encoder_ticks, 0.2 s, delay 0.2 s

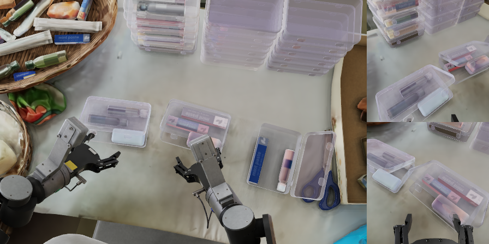R joints -27 12 -21 -121 -11 46 21, 304 -23 83, 51 48 -71, 63 -78 -7, 70. L joints 50 32 0 -129 -20 30 -7, 267 191 88, 62 -33 -71, -41 -91 7, 70. Camera 166 -34 1118, 20 6 -98, 27 -96 0
1742,2185,1815,668,1922,2569,2292,70,2620,2408,2052,583,1823,2389,1971,70

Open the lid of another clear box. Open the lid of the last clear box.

1873,2172,1837,687,1942,2634,2338,70,2495,2420,2018,578,1774,2481,1942,70
